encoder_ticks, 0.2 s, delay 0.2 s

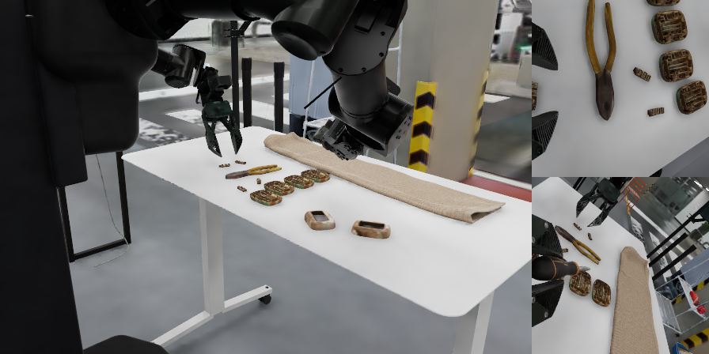R joints 141 -91 -108 -114 -98 4 26, 407 -224 175, 49 77 -40, 50 -63 -60, 26. L joints -67 51 -90 -71 24 -10 -64, 450 205 45, -14 -56 -82, -97 25 -1, 47. Camera -428 -941 500, 63 70 -35, 74 -67 0
3654,1014,818,747,938,2095,2343,26,1289,2630,1027,1243,2319,1936,1324,47

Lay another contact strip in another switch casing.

3654,1014,818,747,938,2095,2343,0,1288,2568,1029,1419,2305,1778,1238,49
